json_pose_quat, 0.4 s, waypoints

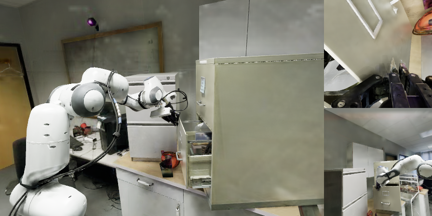R 731 -55 386, 44 -22 -87, -1 97 -25, 10. Camera -177 -554 752, 81 53 -24, 54 -84 -5
{"arm": {"position": [0.731, -0.055, 0.386], "rotation": [0.223, -0.033, 0.966, -0.124], "gripper": 0.010}}

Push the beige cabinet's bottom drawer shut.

{"arm": {"position": [0.759, -0.085, 0.385], "rotation": [0.222, -0.052, 0.957, -0.177]}}
